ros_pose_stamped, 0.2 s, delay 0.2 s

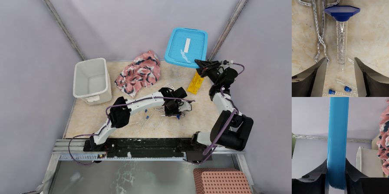R 409 -300 331, 91 41 8, 8 2 -100, 17. L 205 -161 76, -1 -36 -93, -100 5 -1, 45. Camera -108 -23 859, 48 3 -87, 0 -100 -3
right_pose: {position: {x: 0.4089, y: -0.2997, z: 0.3307}, orientation: {x: -0.573, y: 0.364, z: -0.402, w: 0.614}}
right_gripper: {position: 0.0167}
left_pose: {position: {x: 0.2053, y: -0.1611, z: 0.0762}, orientation: {x: 0.675, y: -0.714, z: 0.131, w: 0.129}}
left_gripper: {position: 0.0452}

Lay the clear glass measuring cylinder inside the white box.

right_pose: {position: {x: 0.4089, y: -0.2997, z: 0.3306}, orientation: {x: -0.572, y: 0.364, z: -0.403, w: 0.615}}
right_gripper: {position: 0.0000}
left_pose: {position: {x: 0.2030, y: -0.1749, z: 0.0328}, orientation: {x: 0.680, y: -0.712, z: 0.123, w: 0.124}}
left_gripper: {position: 0.0454}
